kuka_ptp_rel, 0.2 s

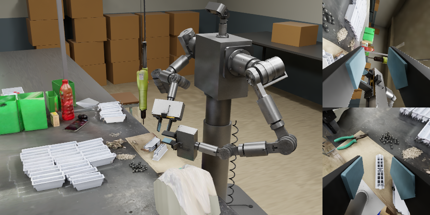R joints 151 -108 -4 84 29 -69 -120, 361 104 142, 42 48 -77, 75 -66 -1, 42. L joints -72 -58 127 -108 -1 -21 -115, 402 245 169, 68 -73 7, 12 22 97, 34. Camera 942 1678 871, -32 -88 -34, -94 34 0

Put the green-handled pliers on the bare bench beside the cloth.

R: GRIP(41.8)
L: PTP_REL {A1 -3.99, A2 -0.04, A3 1.40, A4 -0.18, A5 -2.40, A6 7.41, A7 2.36}
L: GRIP(33.3)
